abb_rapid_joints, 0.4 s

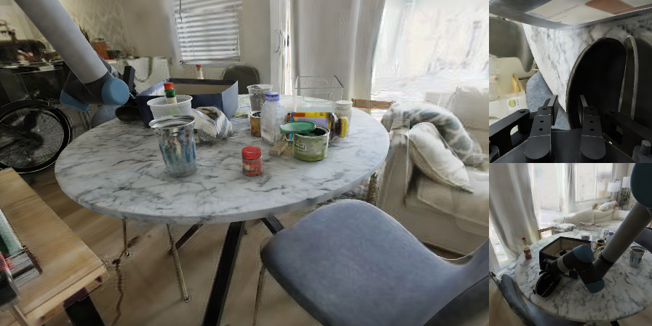R joints -166 -53 119 -206 -77 80, 598 345 79, 67 39 -63, -54 -32 -78, 26. Camera 100 -651 264, 68 58 -45, 62 -78 -6
MoveAbsJ [-165.8,-52.7,118.8,-205.9,-77.3,79.5], vmax, fine, tool0;
g_MoveTo 26.1;

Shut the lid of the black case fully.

MoveAbsJ [-166.2,-54.9,121.2,-206.2,-77.2,79.4], vmax, fine, tool0;
